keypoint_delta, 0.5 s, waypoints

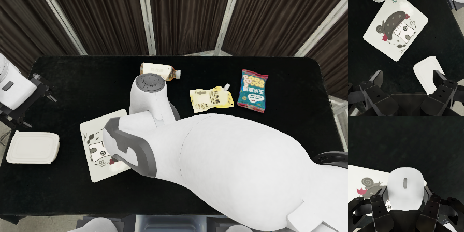R -124 734 208, -21 97 -13, 56 1 -83, 58. L -377 538 229, -2 100 -3, -52 -3 -85, 85. Camera 845, 0 93 37, 100 0 0

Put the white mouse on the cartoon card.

R393507498527501485464500542 L500500500
